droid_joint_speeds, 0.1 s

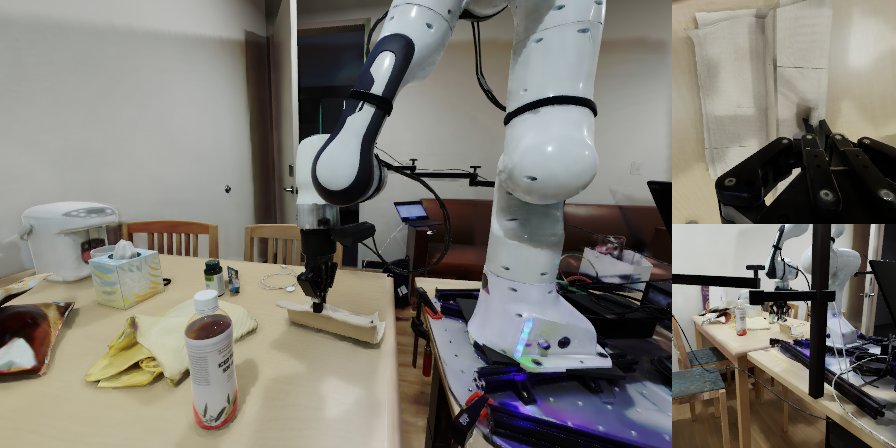R joints -19 2 20 -158 15 157 5, 379 18 93, -3 11 -99, 29 95 10, 9. Camera 272 508 390, 15 -96 -23, -99 -15 1

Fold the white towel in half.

[-0.07, 0.27, -0.80, 0.23, 0.76, -0.58, -1.94, 1.00]
